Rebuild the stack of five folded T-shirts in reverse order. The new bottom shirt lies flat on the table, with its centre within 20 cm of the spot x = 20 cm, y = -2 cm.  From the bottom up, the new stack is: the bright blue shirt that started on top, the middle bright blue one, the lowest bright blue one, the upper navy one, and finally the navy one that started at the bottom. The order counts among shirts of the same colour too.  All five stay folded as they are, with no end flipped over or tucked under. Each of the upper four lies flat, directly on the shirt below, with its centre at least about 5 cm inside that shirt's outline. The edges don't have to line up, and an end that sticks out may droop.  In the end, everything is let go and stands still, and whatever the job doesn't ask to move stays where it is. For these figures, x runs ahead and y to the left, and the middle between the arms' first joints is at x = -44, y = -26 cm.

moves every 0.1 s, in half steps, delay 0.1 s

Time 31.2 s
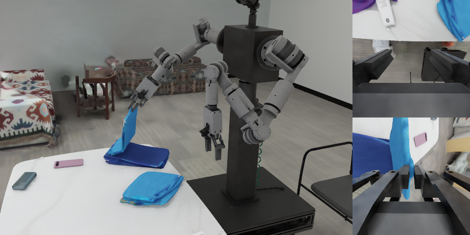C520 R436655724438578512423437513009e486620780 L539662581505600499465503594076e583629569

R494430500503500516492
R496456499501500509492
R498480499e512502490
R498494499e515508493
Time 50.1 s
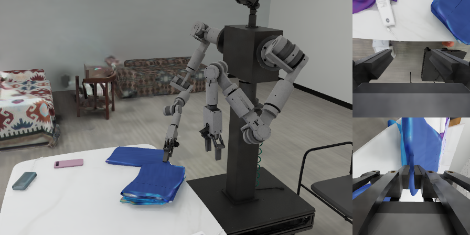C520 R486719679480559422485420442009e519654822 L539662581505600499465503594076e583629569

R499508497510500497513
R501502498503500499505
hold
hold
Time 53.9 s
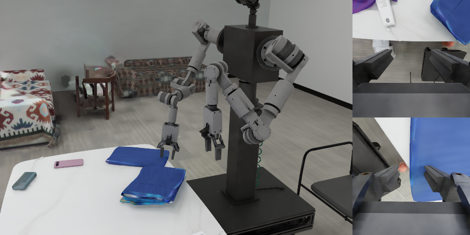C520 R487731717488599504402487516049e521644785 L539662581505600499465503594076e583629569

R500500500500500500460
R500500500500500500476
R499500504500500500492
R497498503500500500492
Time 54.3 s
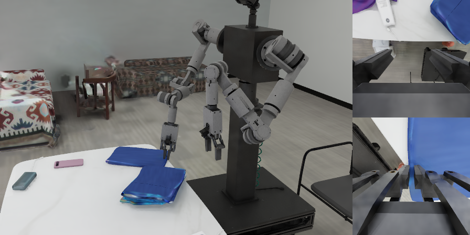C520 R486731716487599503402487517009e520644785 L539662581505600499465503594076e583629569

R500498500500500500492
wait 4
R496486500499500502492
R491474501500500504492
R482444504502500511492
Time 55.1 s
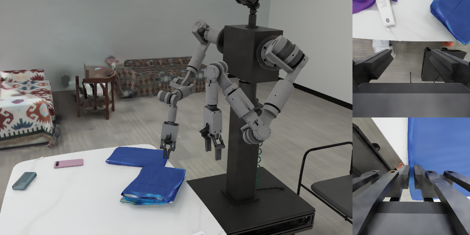C520 R486729716487599503402486516009e520644785 L539662581505600499465503594076e583629569

R470416506503500516492
R448396509503500520492e453484500
R429386512504500523492e437476498
R409388516504500523492
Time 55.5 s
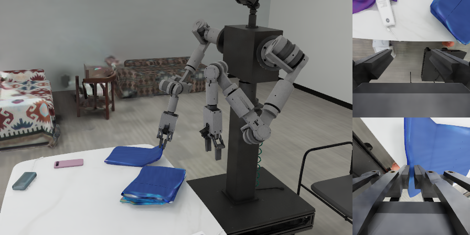C520 R478711718475597505405474516009e515642785 L539662581505600499465503594076e583629569

R402398517503500520492
R396402517503500520492
R395402519502500522492
R402394517502500522492
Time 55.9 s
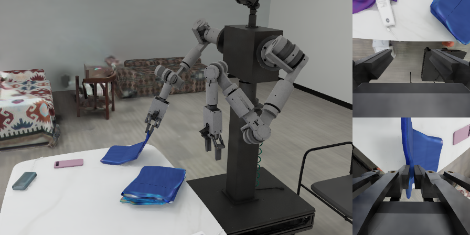C520 R457690721460591507410460515009e502635784 L539662581505600499465503594076e583629569

R409388516502500522492
R428376512502500522492
R445370510504500523492
R464362504504500523492
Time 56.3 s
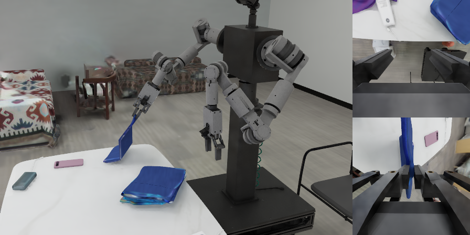C520 R440666724446584509417445513009e492627782 L539662581505600499465503594076e583629569

R480358503502500522492
R487374501501500520492
R489392500503502516492e496462464
R494428500502502511492e511480470
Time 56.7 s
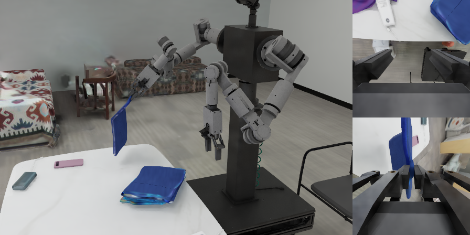C520 R435638726434574512427433512009e486616776 L539662581505600499465503594076e583629569

R498456499500500506492
R500480500
R500494500e506502496
Re507506498
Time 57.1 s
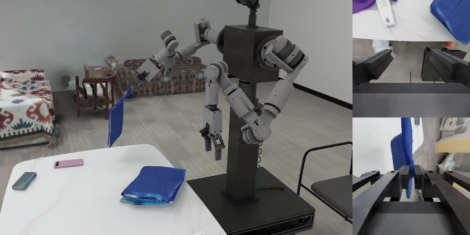C520 R435630726431572513429430511009e486613773 L539662581505600499465503594076e583629569

hold
hold
hold
hold
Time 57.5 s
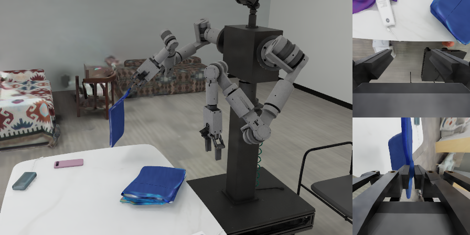C520 R435630726431572513429430511009e487614773 L539662581505600499465503594076e583629569

R500498489499498502492
R501496481500496504492
R506494466502488507492
R513492454501480509492e534522489
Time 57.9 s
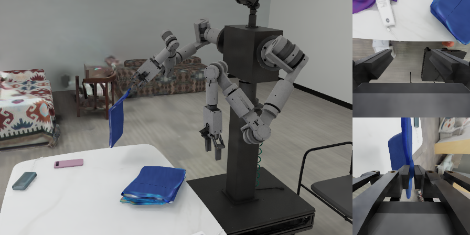C520 R435630723429570511431429509009e488614772 L539662581505600499465503594076e583629569

R518488434500472513492e541528487
R523488421498470516492
R526484399499462521492
R532480384498454523492
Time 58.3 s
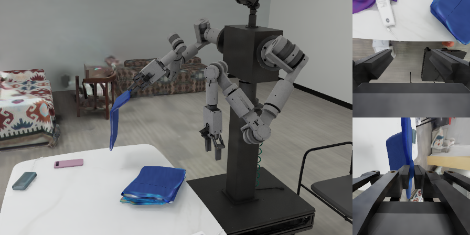C520 R438627708422562495438421496009e494618770 L539662581505600499465503594076e583629569

R533478376493450525492
R534478372491448524492e515536523
R535478370491448524492e511534528
R535478370487448523492
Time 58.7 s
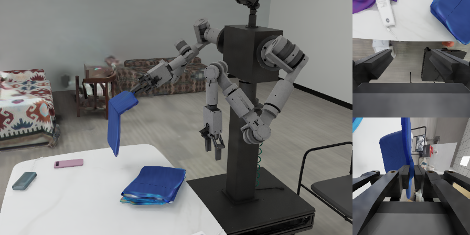C520 R446622681420546462458411480009e496623773 L539662581505600499465503594076e583629569

R532480371486450520492
R530482372486452516492
R530484371487454512492e492502510
R530484371490458511492e498494493
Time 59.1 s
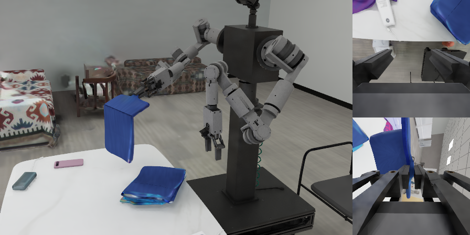C520 R453618653435531430479405478009e493625778 L539662581505600499465503594076e583629569

R530486371491462507492
R534486368492464504492
R531484375493468502492
R529484381495470502492e505448444
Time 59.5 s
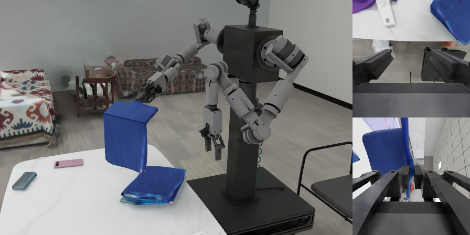C520 R459616626455523414490403479009e492620774 L539662581505600499465503594076e583629569

R527494391495472502492e530462441
R529506398494474498492
R521548437495484496492
R514586467494492493492e528506482
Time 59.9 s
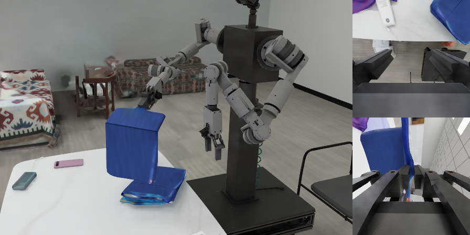C520 R464618605473520406497402480009e497613763 L539662581505600499465503594076e583629569

R509604512494498498492
R509602540490502498492
R516604555489500502492
R515600563489500502492
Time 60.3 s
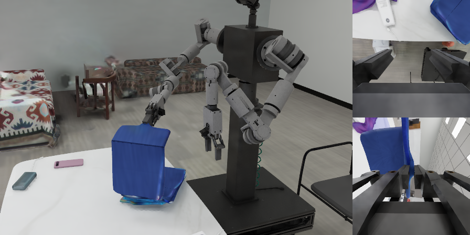C520 R468638607475515404497401485009e500621767 L539662581505600499465503594076e583629569

R517586576490500503492
R521576587490500503492
R523568594490500503492
R524564598493500502492
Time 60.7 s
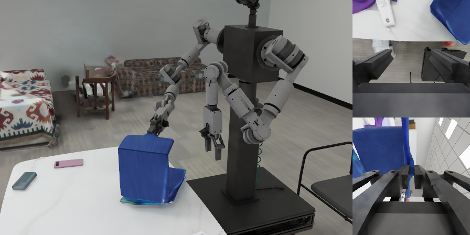C520 R472655623475507403498400493009e500633783 L539662581505600499465503594076e583629569

R524564598495500502492e523560594
R524566598495502502492e529552589
R523572594
R521576589501500498492
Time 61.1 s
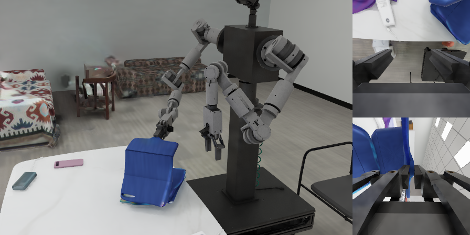C520 R477668643474502403501400498009e503644801 L539662581505600499465503594076e583629569

R520580584505500498492
R519584582507500498492e527526565
R520584580507500498492
R520584580506500500492
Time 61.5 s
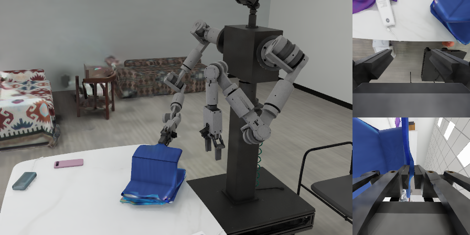C520 R481685660475506403498400495009e507650815 L539662581505600499465503594076e583629569

R518590568521500495492
R515598557538500490492
R510592538550500486492
R505584521557500483492
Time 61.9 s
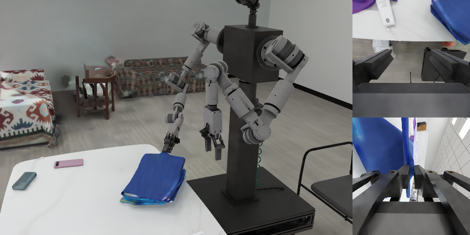C520 R485704674475526407495403475009e512652825 L539662581505600499465503594076e583629569

R503562510553502483492
R505546504545502487492
R504532501531500490514e487492455
R500520500522500493513e464486470
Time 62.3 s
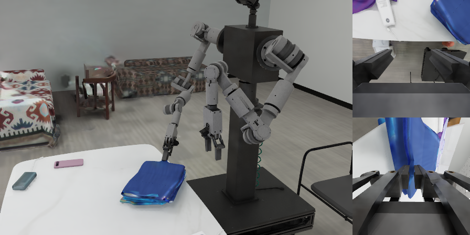C520 R486715675479559422485419443010e521654819 L539662581505600499465503594076e583629569

R496508499511498500512
R499500497502500501505
hold
hold
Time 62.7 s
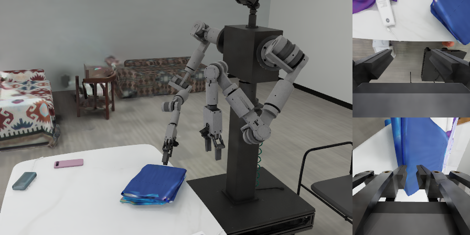C520 R485718676481565426484424437020e517653815 L539662581505600499465503594076e583629569

hold
hold
hold
hold
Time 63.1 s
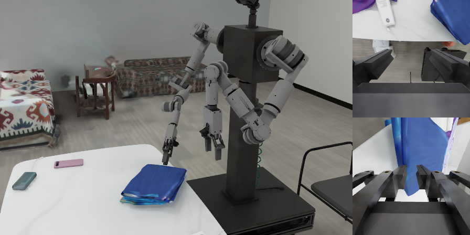C520 R485718676481565426484424437020e517653815 L539662581505600499465503594076e583629569

hold
R503488510504500500500
R505476517510500497500
R506450536519500494511
R510428553528500493511
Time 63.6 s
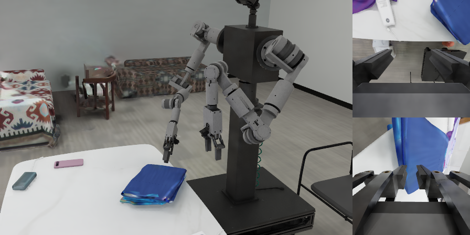C520 R487714678482569430482428433022e516653815 L539662581505600499465503594076e583629569

R508410576532498493517
R505404596535498492512
R499410608534500493517
R497416612531500492512
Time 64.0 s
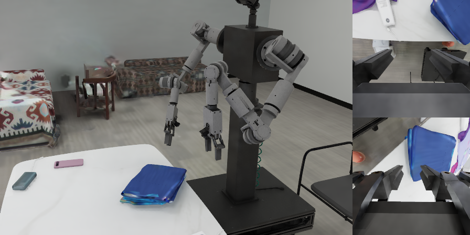C520 R489696696487585448479447418039e508649811 L539662581505600499465503594076e583629569

R495430600526500493514e435464491
R495440588523500496509e439464492
R495458560516498497506
R498474535508498496500
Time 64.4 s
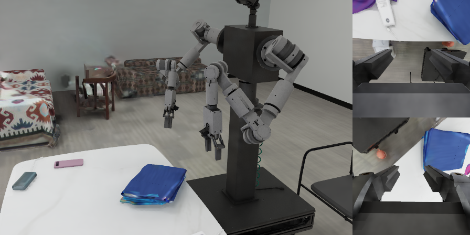C520 R488682716491593465477464410053e497642809 L539662581505600499465503594076e583629569

R498488516
R499498504
hold
hold
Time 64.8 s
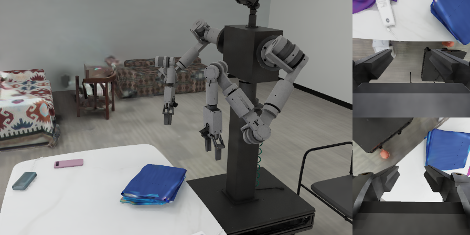C520 R488680719493594467477466409053e495641809 L539662581505600499465503594076e583629569

hold
hold
hold
hold
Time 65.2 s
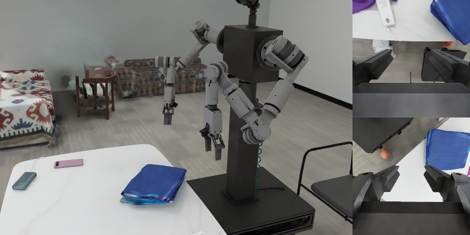C520 R488680719493594467477466409053e495641809 L539662581505600499465503594076e583629569

hold
hold
hold
hold
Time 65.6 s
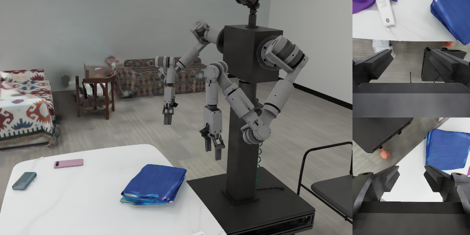C520 R488680719493594467477466409053e495641809 L539662581505600499465503594076e583629569

hold
hold
hold
hold
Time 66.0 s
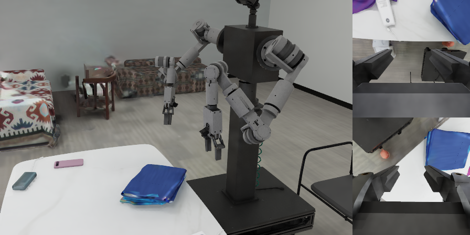C520 R488680719493594467477466409053e495641809 L539662581505600499465503594076e583629569

done
